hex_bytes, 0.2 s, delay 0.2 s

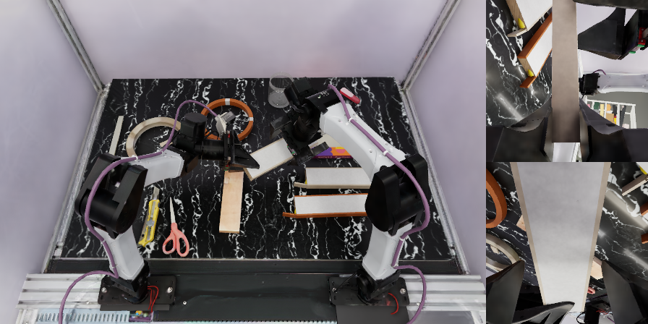R 100 791 527, -12 96 27, 51 29 -81, 86. L 15 797 479, 96 26 7, 27 -95 -17, 22. Camera 949, -1 85 52, 100 2 0

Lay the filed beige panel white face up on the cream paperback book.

7FC7FC80080080080000B800800800800800800FFF
